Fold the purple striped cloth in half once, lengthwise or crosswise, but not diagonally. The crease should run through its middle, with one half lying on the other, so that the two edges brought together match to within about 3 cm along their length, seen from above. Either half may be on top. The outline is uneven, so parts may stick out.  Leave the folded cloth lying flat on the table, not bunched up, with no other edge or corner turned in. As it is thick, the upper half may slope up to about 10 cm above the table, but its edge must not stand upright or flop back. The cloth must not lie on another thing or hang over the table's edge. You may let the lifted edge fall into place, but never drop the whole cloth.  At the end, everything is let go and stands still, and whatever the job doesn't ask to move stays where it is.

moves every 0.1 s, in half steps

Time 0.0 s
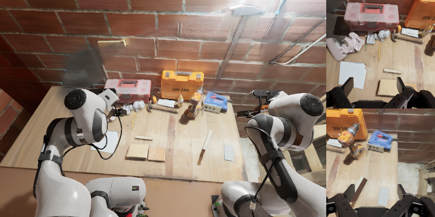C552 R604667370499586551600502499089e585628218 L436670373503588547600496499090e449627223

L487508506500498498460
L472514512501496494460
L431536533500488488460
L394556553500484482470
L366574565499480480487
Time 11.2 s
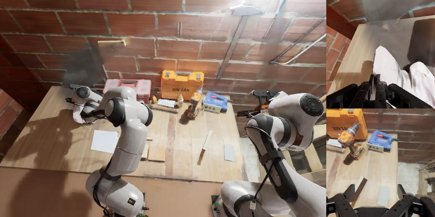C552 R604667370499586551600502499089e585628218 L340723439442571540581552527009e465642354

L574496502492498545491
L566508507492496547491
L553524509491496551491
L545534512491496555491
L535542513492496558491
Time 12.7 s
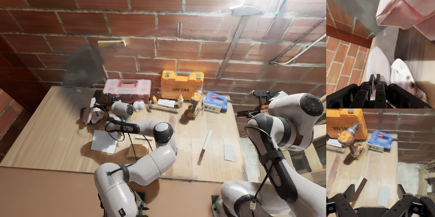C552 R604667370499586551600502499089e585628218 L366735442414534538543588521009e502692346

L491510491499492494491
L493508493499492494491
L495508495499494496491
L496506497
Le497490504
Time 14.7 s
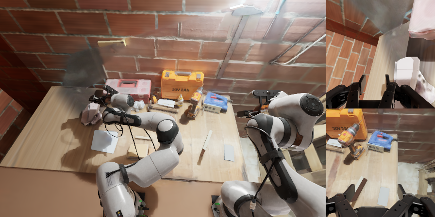C552 R604667370499586551600502499089e585628218 L370715438413536533544587522045e507675341

L513494508
L513494510
L513494510
L511494508
L507494507
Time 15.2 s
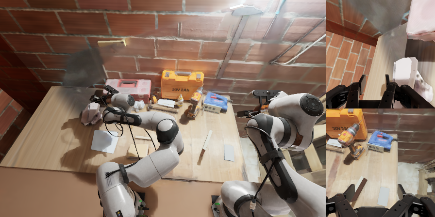C552 R604667370499586551600502499089e585628218 L371715439413537534545587521045e508674341

L503494504
L498496500
hold
hold
hold
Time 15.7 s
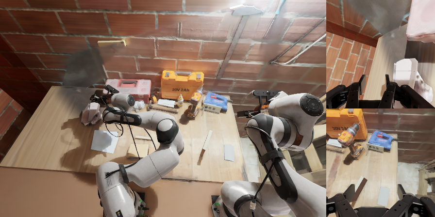C552 R604667370499586551600502499089e585628218 L372715439414537535545587522045e508673340

hold
hold
hold
hold
hold
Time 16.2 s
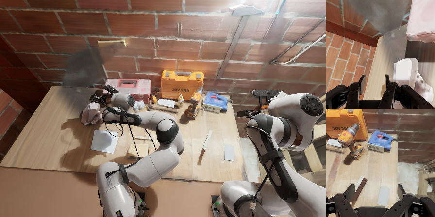C552 R604667370499586551600502499089e585628218 L372714439413536534545587522045e508673340

hold
hold
hold
hold
hold
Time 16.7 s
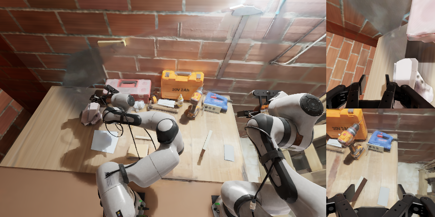C552 R604667370499586551600502499089e585628218 L372714439413536534545587522045e508673340

hold
hold
hold
hold
hold
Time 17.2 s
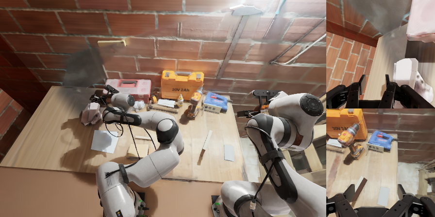C552 R604667370499586551600502499089e585628218 L372714439413536534545587522045e508673340

done
